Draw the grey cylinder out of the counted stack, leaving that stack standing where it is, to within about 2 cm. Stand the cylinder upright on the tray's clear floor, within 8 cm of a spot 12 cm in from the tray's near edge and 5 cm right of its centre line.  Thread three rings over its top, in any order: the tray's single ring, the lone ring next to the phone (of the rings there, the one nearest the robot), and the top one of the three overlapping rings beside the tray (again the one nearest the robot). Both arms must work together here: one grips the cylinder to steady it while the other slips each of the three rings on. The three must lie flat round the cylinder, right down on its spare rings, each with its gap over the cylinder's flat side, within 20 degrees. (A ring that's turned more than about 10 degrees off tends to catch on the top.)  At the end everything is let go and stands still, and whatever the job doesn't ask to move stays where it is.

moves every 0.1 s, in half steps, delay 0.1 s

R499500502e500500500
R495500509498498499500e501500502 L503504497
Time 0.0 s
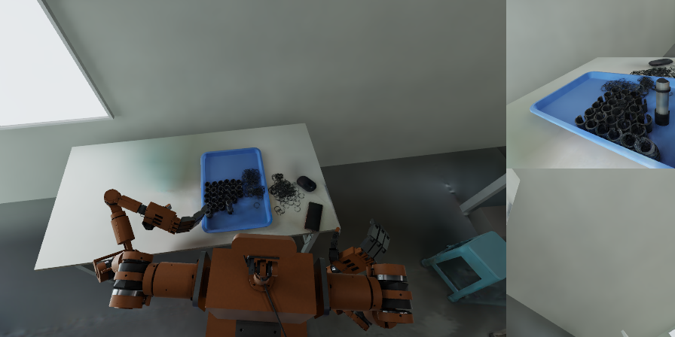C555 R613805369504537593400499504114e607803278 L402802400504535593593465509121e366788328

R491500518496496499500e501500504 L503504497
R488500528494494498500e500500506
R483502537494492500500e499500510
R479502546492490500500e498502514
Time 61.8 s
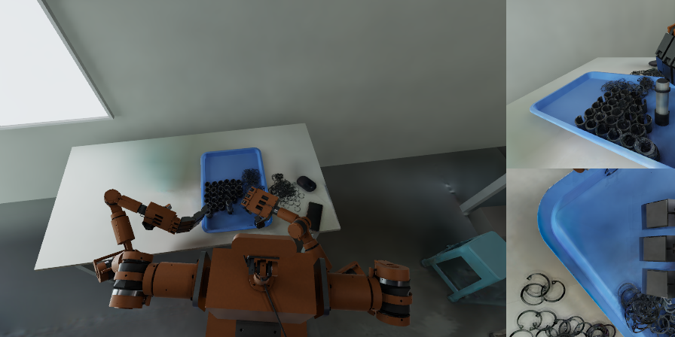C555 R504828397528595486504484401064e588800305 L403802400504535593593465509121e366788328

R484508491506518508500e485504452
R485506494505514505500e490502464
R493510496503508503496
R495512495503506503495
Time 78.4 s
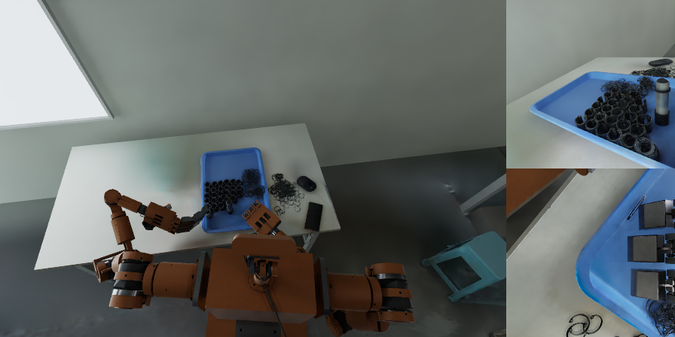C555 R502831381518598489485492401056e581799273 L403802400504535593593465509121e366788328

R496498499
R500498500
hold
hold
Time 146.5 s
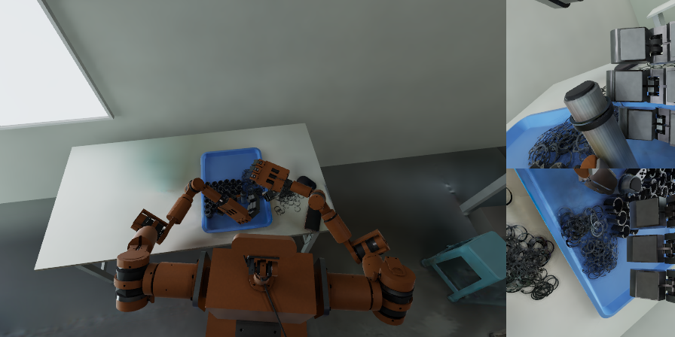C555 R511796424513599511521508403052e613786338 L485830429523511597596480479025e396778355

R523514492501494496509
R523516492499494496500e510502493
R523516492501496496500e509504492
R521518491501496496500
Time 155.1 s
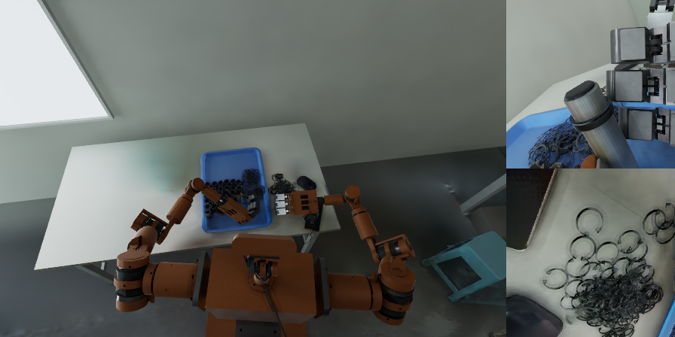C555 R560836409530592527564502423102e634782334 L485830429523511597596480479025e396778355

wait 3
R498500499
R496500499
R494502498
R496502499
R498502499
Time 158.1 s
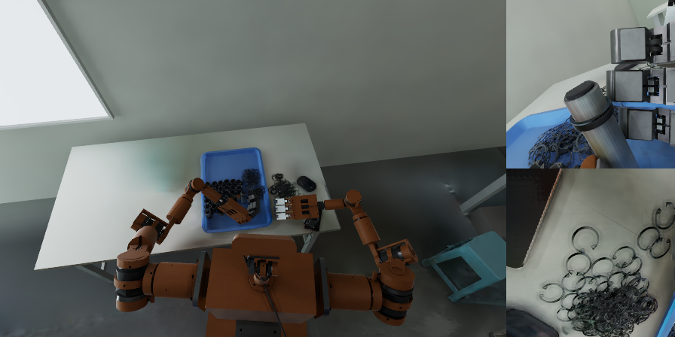C555 R560838404529592528564503423102e637785329 L485830429523511597596480479025e396778355

R504500493
R502500492
R502500492
R502500494
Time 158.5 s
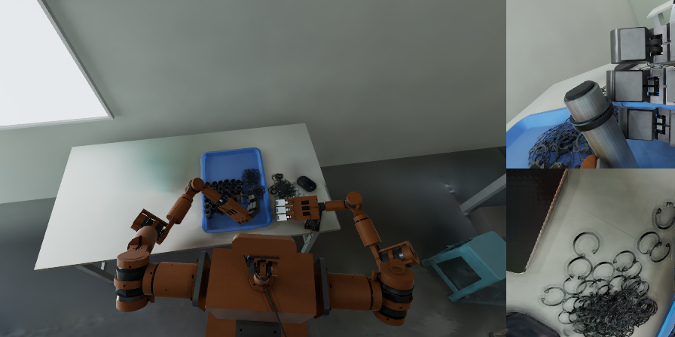C555 R560838402529592528564503423102e638785328 L485830429523511597596480479025e396778355

R504502495
R504502495
R503500497
R501500496
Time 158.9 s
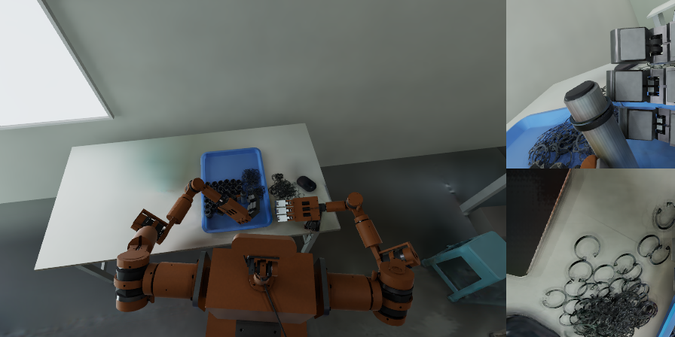C555 R561838401529592528564503423102e639785327 L485830429523511597596480479025e396778355

R502500494
R502500494
R503502497
R503502497
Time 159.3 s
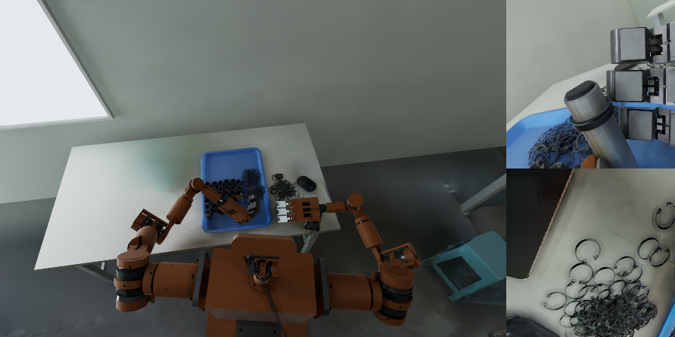C555 R561838400529592528564503423102e639785326 L485830429523511597596480479025e396778355

R502500494
R502500494
R503500497
R503500497
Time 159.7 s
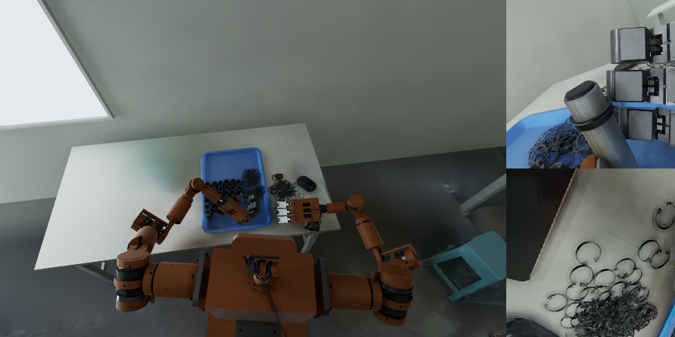C555 R562838399529592528564503423102e640786325 L485830429523511597596480479025e396778355

hold
hold
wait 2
R505498495501500496500
R511494491502500492500
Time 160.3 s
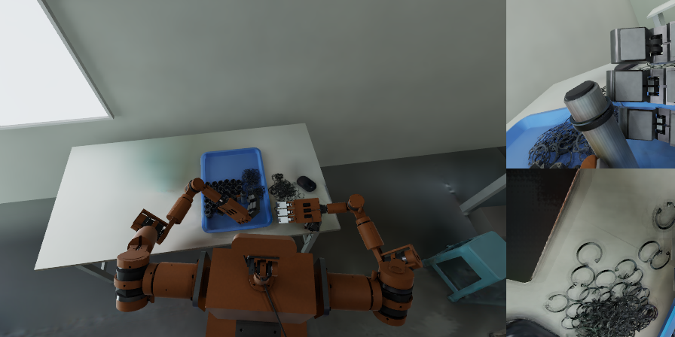C555 R562838399530591528564503423102e641786324 L485830429523511597596480479025e396778355

R513494491503500490500
R515494492502502492500
R512494493502502494500
R510496493500500494500
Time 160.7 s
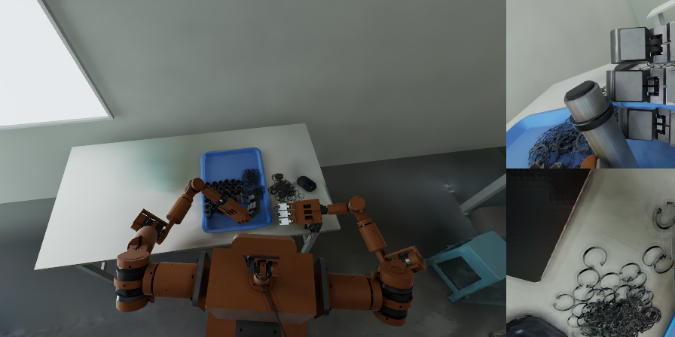C555 R565836397535589529564500423102e643785323 L485830429523511597596480479025e396778355

R510496495500500494500
R507498496
R507500498
R507500498
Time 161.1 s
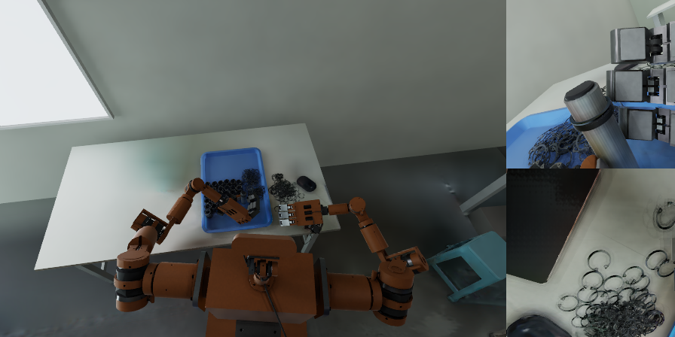C555 R566835396537588529564498423102e645784322 L485830429523511597596480479025e396778355

R509500496501498498500
R509500496
R507500498
R505502497
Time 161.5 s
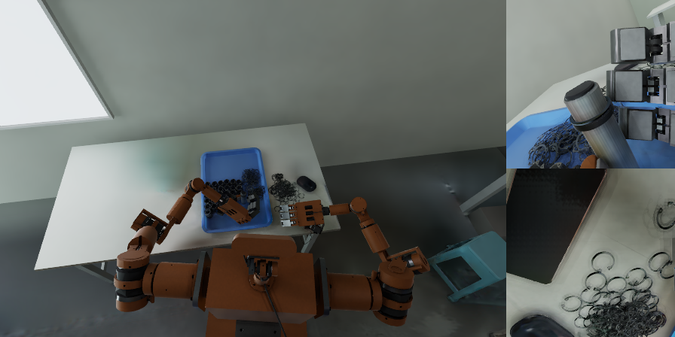C555 R568835395538588529564498423102e646784321 L485830429523511597596480479025e396778355

R505500497500498500500
R504500499
R505500497
R505500497
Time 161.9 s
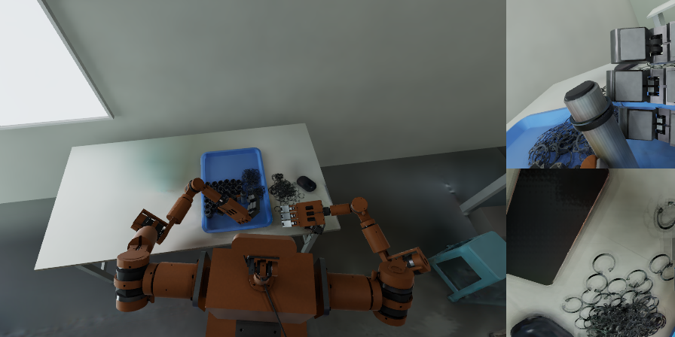C555 R568835394538588530565498424102e646784321 L485830429523511597596480479025e396778355

R506500500
R504500499500498500500
R504500499
R505500497
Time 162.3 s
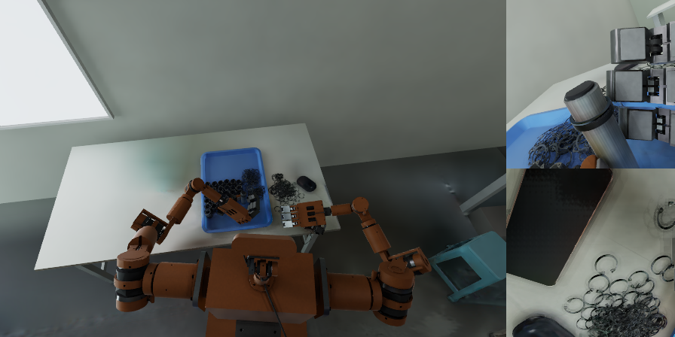C555 R569835394537588530565498424102e647784321 L485830429523511597596480479025e396778355

R505502497
R505502497
R504500499
R504500499502498501500
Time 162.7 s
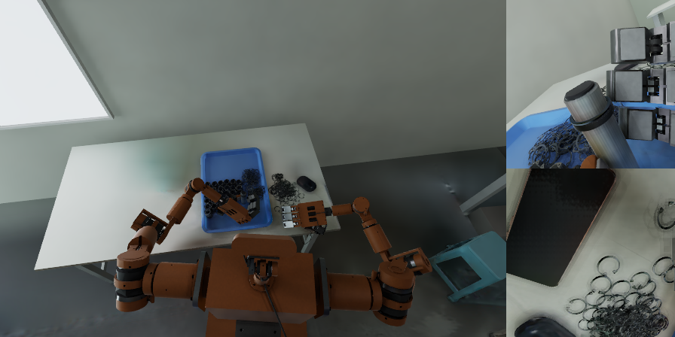C555 R570835394537588530565498424102e647784321 L485830429523511597596480479025e396778355

hold
hold
hold
hold
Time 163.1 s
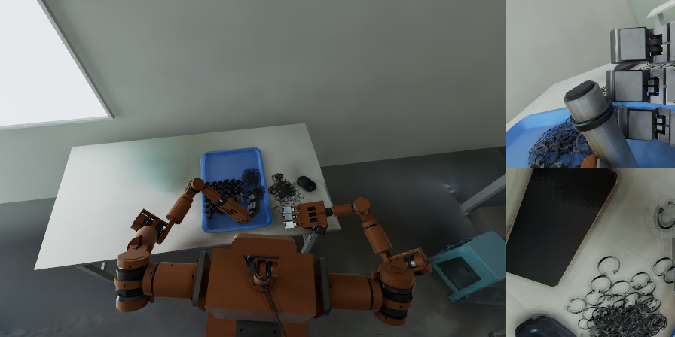C555 R571835394537588531566499425102e647783320 L485830429523511597596480479025e396778355

R500492500
R500486500
R502484501
R500482500
R491484493498514501500
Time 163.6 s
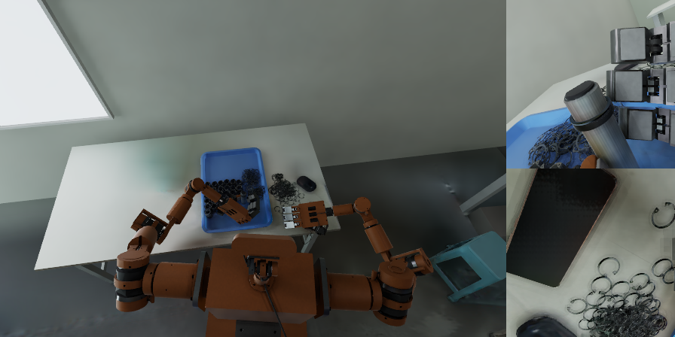C555 R571834393537588530566498425102e648783320 L485830429523511597596480479025e396778355

R482486489498530501500
R488494490499524502500
R489496488499522502495
R484492485499530502495
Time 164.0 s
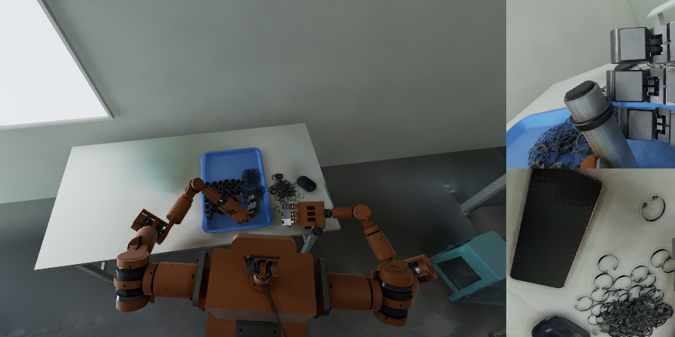C555 R569831391541589523553497416099e650785313 L485830429523511597596480479025e396778355

R486492490502522501500
R488494490500520500500
R486492490498526501500
R488492490500524500500
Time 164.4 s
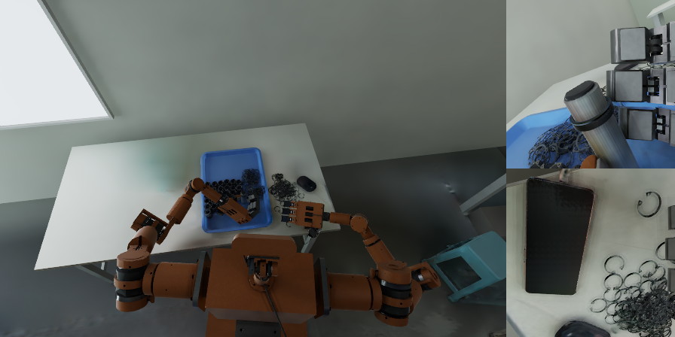C555 R566829389543589514537496407097e652786306 L485830429523511597596480479025e396778355

R488494490502522501494
R488494492502520501494
R490494493500518500500
R490494493500516500500
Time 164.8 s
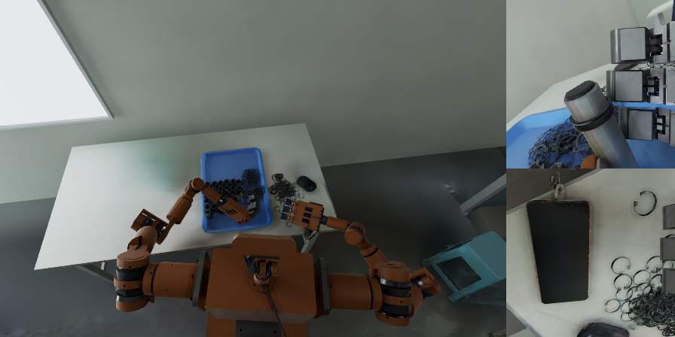C555 R564828387544589506522496402091e650788299 L485830429523511597596480479025e396778355

R491496493500516500500e469524470
R491496493500514500500e465524469
R493496496500514500500
R493496494500512500500
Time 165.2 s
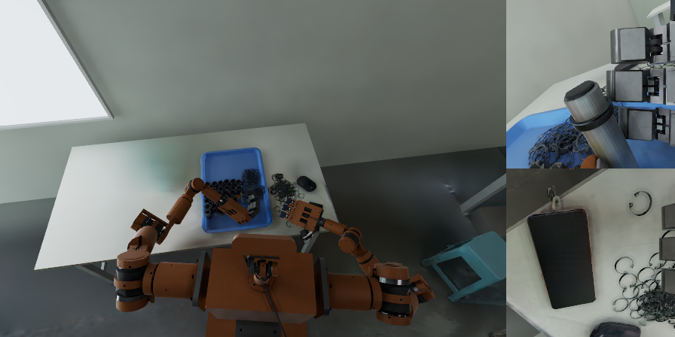C555 R562827385544590500510495401091e645792294 L485830429523511597596480479025e396778355

R493496494500510500500
R493496496500510500500
R495498496500508500500
R495498496500506500495
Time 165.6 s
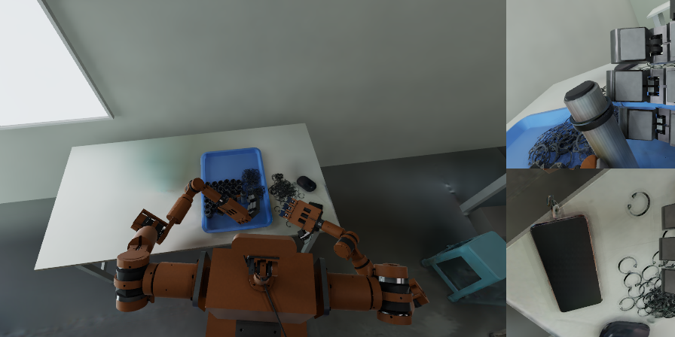C555 R560826384544590496503495400091e640795290 L485830429523511597596480479025e396778355

R495498496500506500495
R497498497500506500500
R497498497500506500500
R497498497500506500500e472510482
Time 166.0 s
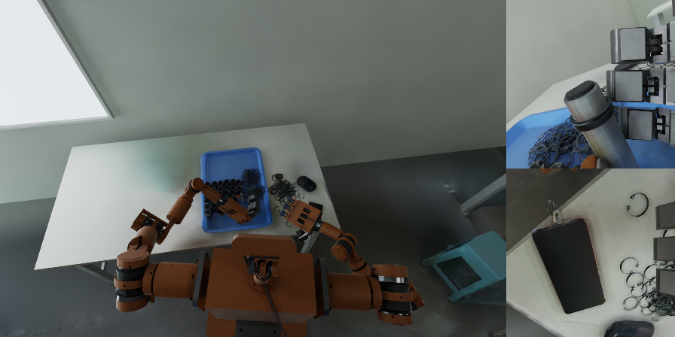C555 R560826384544590494498495400086e636797288 L485830429523511597596480479025e396778355

R497498497500506500500e470510481
R495498496499506502500
R497498497499506502500
R497498497500506500500
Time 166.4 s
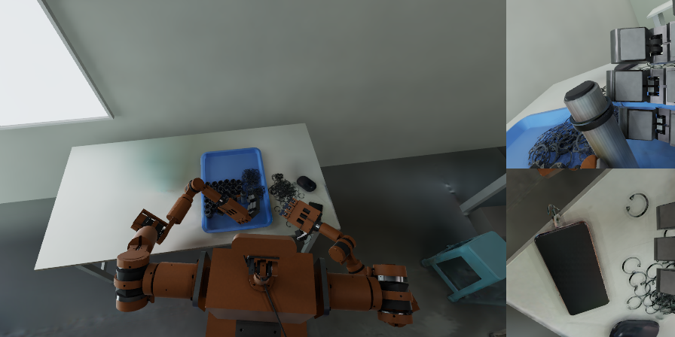C555 R559826383543590492494494400086e631799285 L485830429523511597596480479025e396778355

R496498499500506500500
R494498498
R495498496500506500500
R497498497e475506485
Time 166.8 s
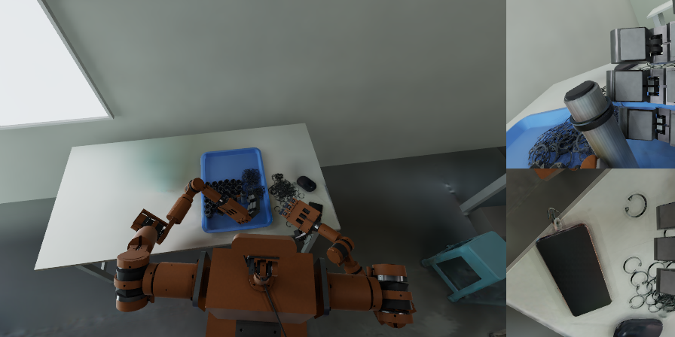C555 R558825383543590490490494401086e627800283 L485830429523511597596480479025e396778355

hold
hold
hold
hold
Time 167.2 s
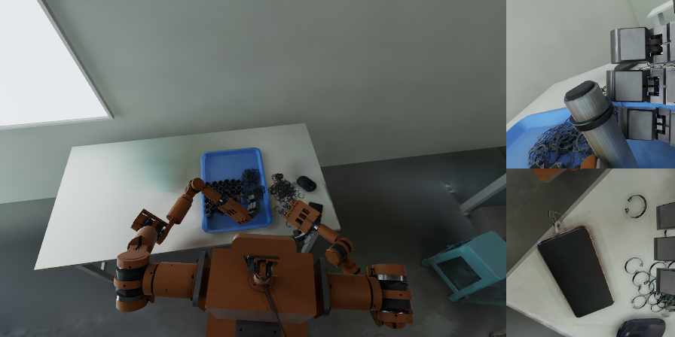C555 R558825382542590489488494401086e625800281 L485830429523511597596480479025e396778355

R499508502
R499514502
R499514502
R498514501
R499514502
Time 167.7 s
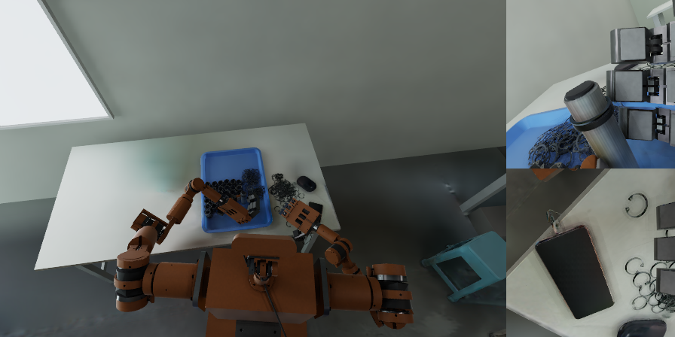C555 R558827383542590490488494401086e625800281 L485830429523511597596480479025e396778355

R499512502
R498510499
R498510499
R499508502
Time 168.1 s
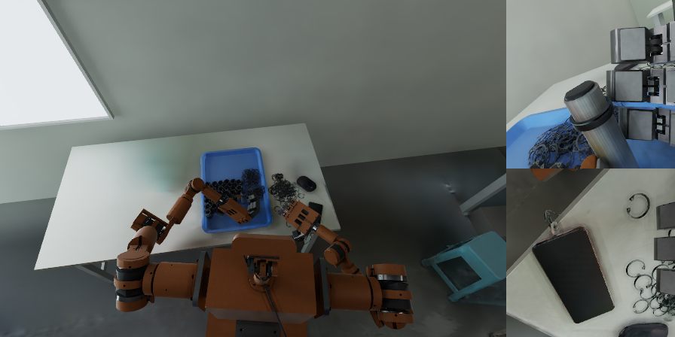C555 R557829383542590490488494401086e625800280 L485830429523511597596480479025e396778355

R499508502
R499506502
R500506500
R500506500
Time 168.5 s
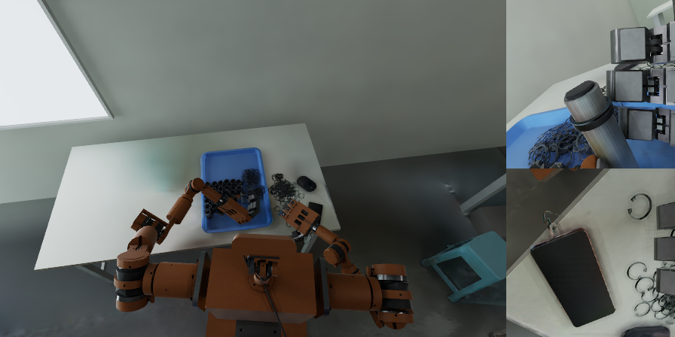C555 R557831383542590490488494401086e625800280 L485830429523511597596480479025e396778355

R499506502
R500504500
R500504500e491502493
R499504502e489502495
